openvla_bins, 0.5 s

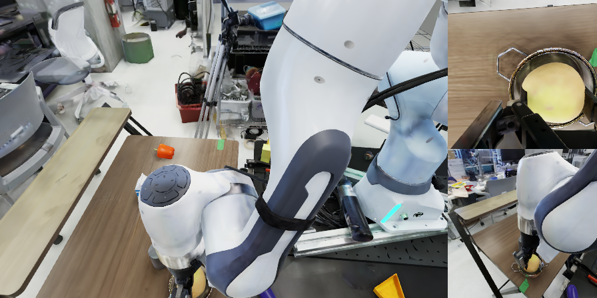R -74 296 574, 1 73 69, -13 68 -72, 58. Camera 626, 0 -74 -67

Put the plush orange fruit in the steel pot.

128 128 128 128 128 128 51
